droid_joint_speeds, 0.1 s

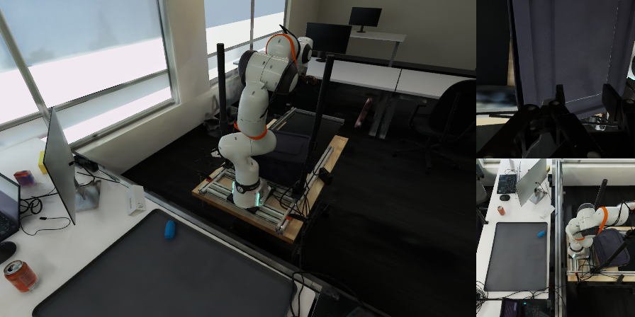R joints 50 19 137 -118 -9 85 -92, 394 6 390, -32 -2 -95, -92 -23 32, 44. Camera -782 -523 951, 66 48 -58, 59 -81 0

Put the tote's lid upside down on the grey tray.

[-0.05, 0.07, 0.02, -0.35, -0.14, 0.52, 0.05, 0.49]
